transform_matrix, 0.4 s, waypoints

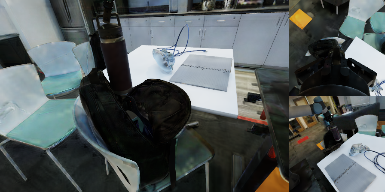R 707 137 334, 30 21 -93, 59 -81 0, 21. Camera 381 532 369, 40 -71 -57, -89 -44 -8
matrix: 0.752 0.587 0.300 0.707 0.547 -0.810 0.212 0.137 0.368 0.004 -0.930 0.334; gripper: 0.021

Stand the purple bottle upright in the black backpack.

matrix: 0.740 0.612 0.280 0.704 0.572 -0.791 0.219 0.150 0.355 -0.002 -0.935 0.169; gripper: 0.000
